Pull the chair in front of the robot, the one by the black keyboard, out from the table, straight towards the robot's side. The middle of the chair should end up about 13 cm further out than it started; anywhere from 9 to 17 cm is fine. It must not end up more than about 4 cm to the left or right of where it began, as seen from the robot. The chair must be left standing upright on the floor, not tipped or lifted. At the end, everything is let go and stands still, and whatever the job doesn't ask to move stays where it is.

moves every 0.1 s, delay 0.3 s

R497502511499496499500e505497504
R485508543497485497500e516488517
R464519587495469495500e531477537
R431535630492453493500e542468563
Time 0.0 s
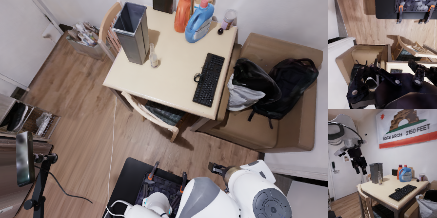C572 R558666238514598511406509533088e472608141

R442532606492462495500e535472557
R413546617491455496500e533472577
R442531579494468498500e521482558
R403544593494456498500e517484573
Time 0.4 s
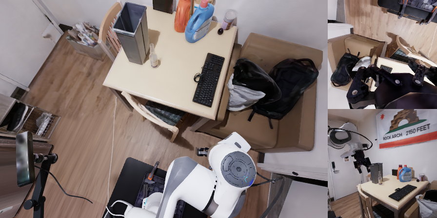C572 R542673266517598512402517498088e478604149

R429530566496468499500e510490555
R387547573495458500500e505493569
R418534551496469501500e502496552
R389546549496463501500e497499562
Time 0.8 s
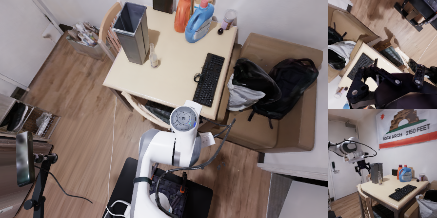C572 R517686291516598512411520460088e484599167

R383550540496462502500e492502562
R411537529497471502500e492503547
R433529519497479502500e492503538
R469513514498488502500e496503523
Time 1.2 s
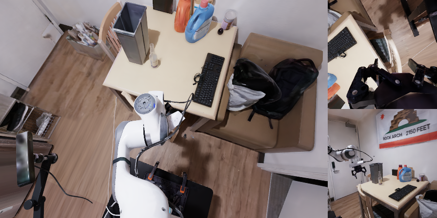C572 R484700304512598513432518429088e485597181

R488502511499494502500
R496497509500497502500
R497496507501498502500
R498496506
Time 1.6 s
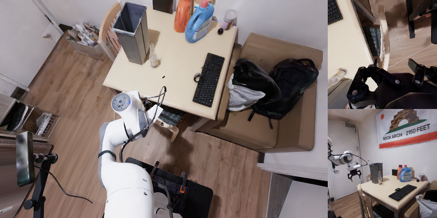C572 R468708307510599512444515418088e483598190

R498497505
R498497505
R498499503
R499500502
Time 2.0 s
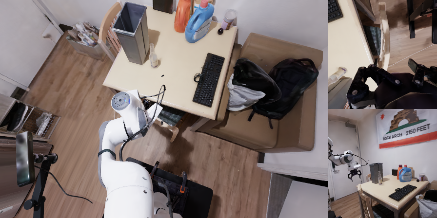C572 R468707308509599512445515418088e483598191

R499501501
hold
hold
hold
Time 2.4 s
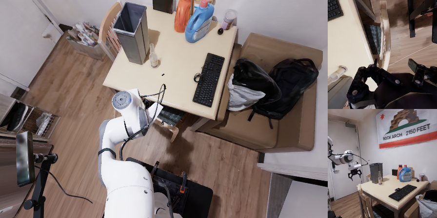C572 R468707309508599513446515417088e483598192

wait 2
R505514499500499500500
R510528498
R511532497
R513540496499498500500
R513543496
R513541496
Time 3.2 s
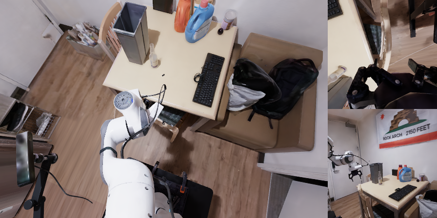C572 R469712310508599513446515417088e483599194

R513543497500498499500
R513545498
R513541499
R512543500500498498500
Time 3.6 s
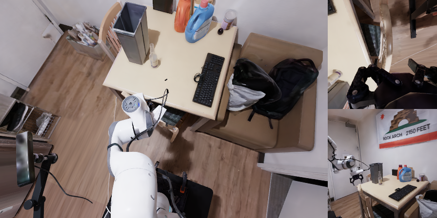C572 R472724310506599512447514416088e483600201

R511545502500498498500
R509541502501498498500
R508542502
R507542503
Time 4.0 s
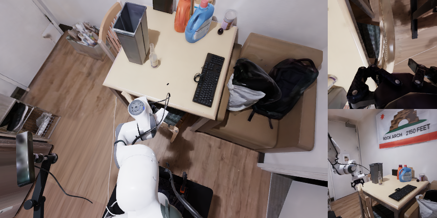C572 R474738311506599512448513416088e483603210

R506535502500500498483
R505527502500500498483
R503517503500501499460
R502510503501501499464
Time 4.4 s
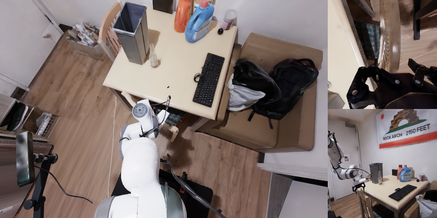C572 R476749311506599512449514415086e482607218

R502505503501501499472
R502503502501501499482
R499502495501501499492
R496501489
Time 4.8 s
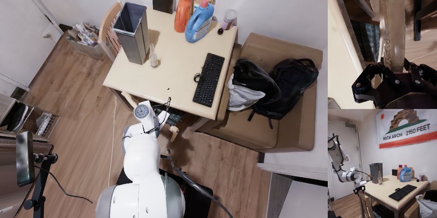C572 R476754312506599512449513415049e482609222

R493500483
R490500478
R490498477
R488498474
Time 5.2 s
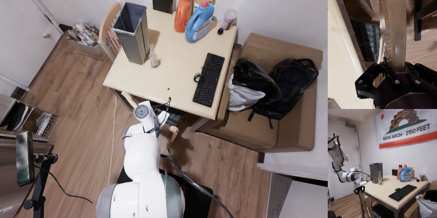C572 R476755311506599512449514415041e482609223

R487498471498501500500
R486498468
R485499465
R484500462497501500500
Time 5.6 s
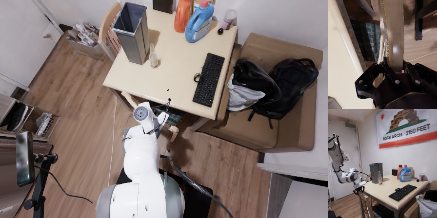C572 R475755311507599514449515415041e482609222

R483501460497501500500
R482501457496500500500
R476501456496500499500
R471502456495500499500
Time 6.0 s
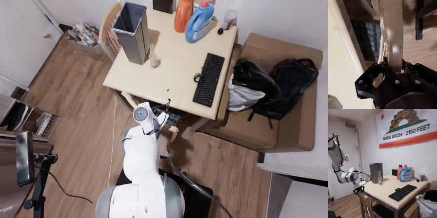C572 R475754311506599515449516416041e482609221

R470502454495500499500
R471502453495500500500
R478502451495500499500
R485502449495499499500
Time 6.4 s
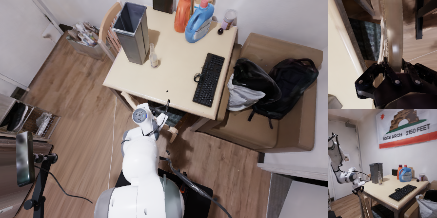C572 R473754309506599515448516416041e481608220

R490502447495499499500
R495503445495499499500
R493503444495499499500
R492503444494499499500
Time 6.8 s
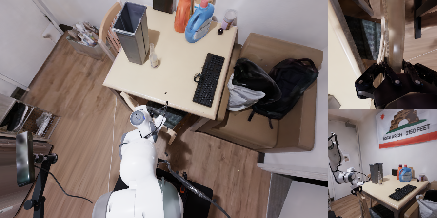C572 R471754306506599515448516416041e481607219

R485503446494500499500
R479504448494500499500
R474504450494500499500
R469504450494500499500
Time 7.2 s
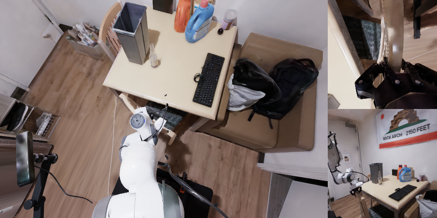C572 R470753303505599516448516416041e481606217

R469504450494499499500
R471505450494499499500
R478505449494499498500
R485505447494499498500
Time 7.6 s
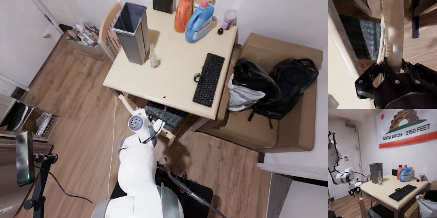C572 R467753300505599515447515416041e480605215

R491505446494498498500
R495505443494499499500
R494505442494499499500
R492506442494499499500
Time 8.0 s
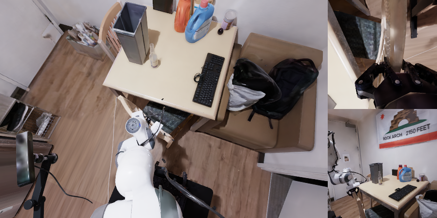C572 R465753297505599515447515416041e480604213

R486506444494499498500
R480506446493499498500
R474506448493499498500
R469507449493499498500
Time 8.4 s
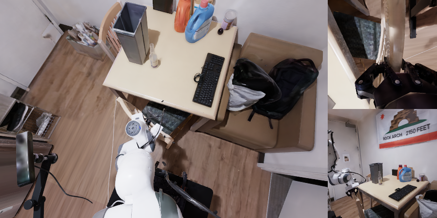C572 R465753294504599515448515416041e480604211

R470507448493499498500
R500500500500500500500
R500500500
hold
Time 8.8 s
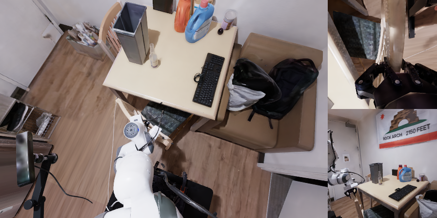C572 R463753292504599514447514416041e480603210

hold
hold
R500501498
R500501498
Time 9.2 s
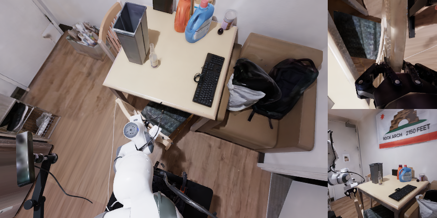C572 R463752292504599515447514416041e480603210

R501501499498502500520
R501502501497504499520
R502504502496505498517
R503507502494506498508
R502506501495506498480
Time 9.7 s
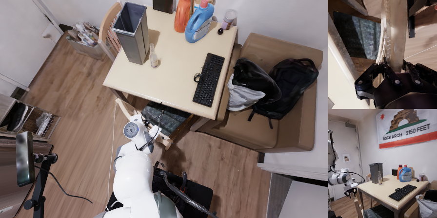C572 R463753292504599514446514417052e480604211

R501504500496505498480
R501502499497504498483
R501500498498503499492
R501499498498503499500
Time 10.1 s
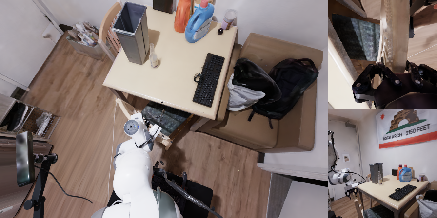C572 R464755293505599511444512418048e479604213

R500499497498503499500
R500498498498502499500
R500498499
R499498499
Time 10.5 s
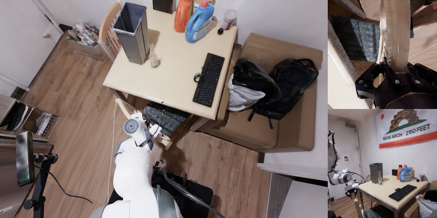C572 R464755293506599510442511419040e479605213

hold
hold
hold
hold
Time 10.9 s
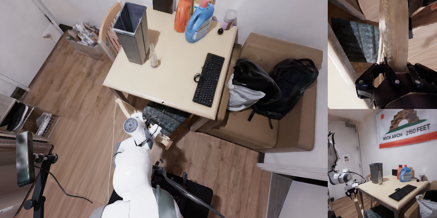C572 R464755293506599509442511420040e479605213

R498499493
R496499488
R494499482
R493499477
R494498475
R492499472
R491499469
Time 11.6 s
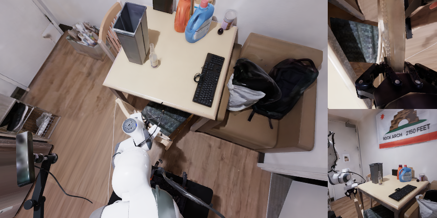C572 R463755292506599508441511420040e479605213

R490500467
R489500465
R488500463
R487501462
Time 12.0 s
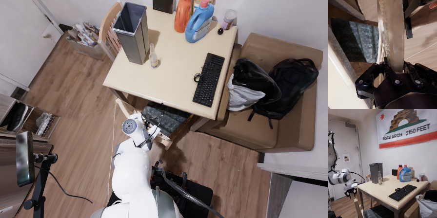C572 R463754292506599509441511420040e479604212

R487501461
R482502462498499501500
R478502463
R478503462
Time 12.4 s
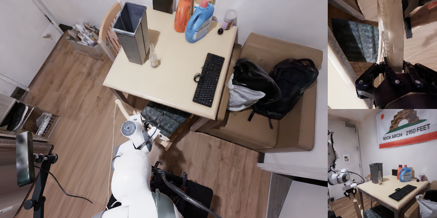C572 R462754289506599510441512420040e479603211

R478504461
R484504458
R491504456498498500500
R496505454498498500500
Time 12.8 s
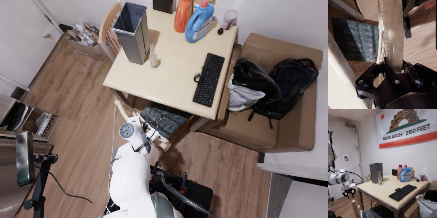C572 R460753287506599510440511421040e479603209

R500505452498498500500
R499506452497498500500
R498506452497498500500
R492507458497498500500
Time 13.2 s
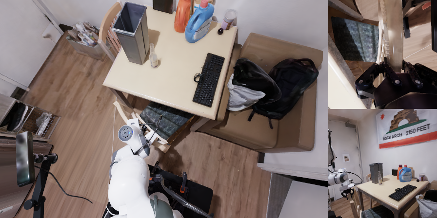C572 R459753284506599510440511421040e479602206

R487507463497498500500
R490505473497499500500
R493503481497499500500
R495502486497499500500
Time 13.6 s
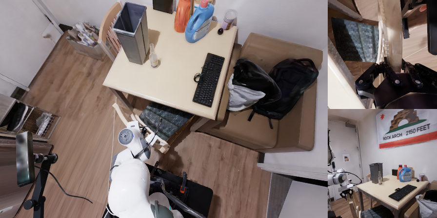C572 R459753281505599510441511420040e479601204

R496501490497499500500
R497500493497498500500
R498499496498498500500
R499499498498497500500
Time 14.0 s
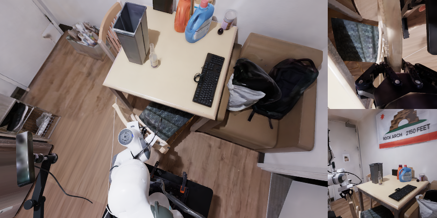C572 R459752281505599509440511421040e479601204

R500498501499497500500
R500496504499497500500
R501496505
R501497504
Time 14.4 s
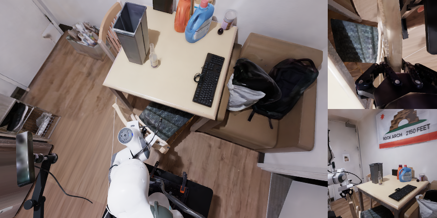C572 R459752281506600508440510421040e479601204

R501498502
hold
hold
hold
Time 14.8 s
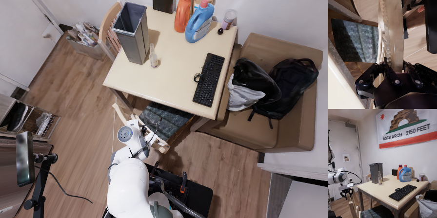C572 R459751282506600508440510421040e479601204

hold
hold
hold
hold
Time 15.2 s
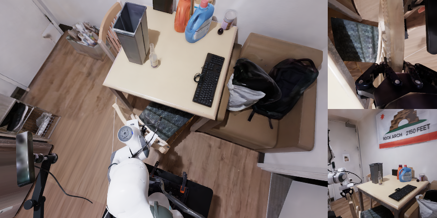C572 R459751282505600507441509419040e479601204

hold
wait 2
R500490499500500500540
R499481497500500500540
R498459497500500500540
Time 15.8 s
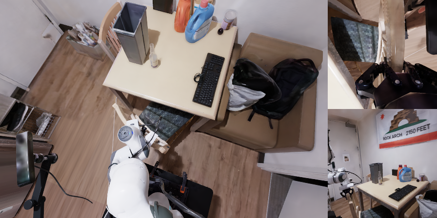C572 R459751282505600507442509419040e479601203

R496441496501500500537
R496426496501500500527
R495419494502500500519
R495422493502500500510
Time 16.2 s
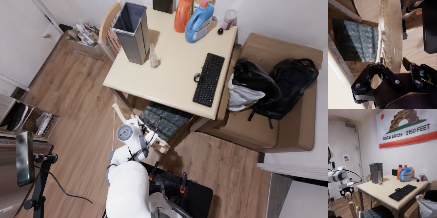C572 R459744282506600506441508419070e481599196

R495429493
R496447494
R496462496
R496481498
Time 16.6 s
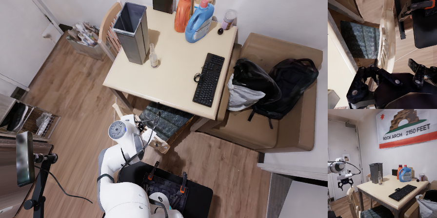C572 R458720281506600507441510420088e485597178

R496493500
R496500502
R496502503
R496502503
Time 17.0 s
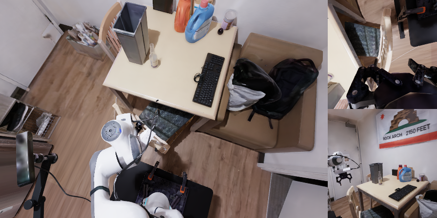C572 R458710279506599508441510420088e488598169

R496502503
R497502503
R498502503
R499502503
R499502503
